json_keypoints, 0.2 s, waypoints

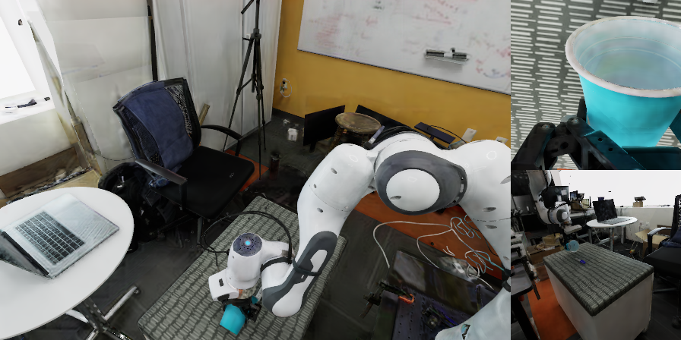R 557 166 74, 2 9 -100, -100 -8 -3, 75. Camera 360 471 951, 38 -68 -62, -85 -52 6
{"arm": {"points": [553.5, 156.0, 193.2, 603.7, 169.8, 75.2, 509.3, 162.6, 72.2]}}

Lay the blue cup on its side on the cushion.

{"arm": {"points": [538.9, 150.3, 162.8, 585.6, 177.5, 45.6, 490.8, 177.4, 46.1]}}
